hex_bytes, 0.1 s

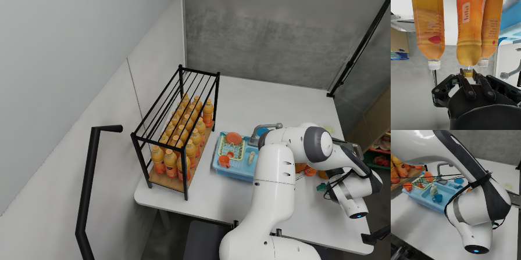R 651 928 651, 3 15 99, -100 -2 4, 31. Camera 1152, 0 76 65, 100 0 0

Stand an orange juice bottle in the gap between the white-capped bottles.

8207FE81C80A7FC808FF8
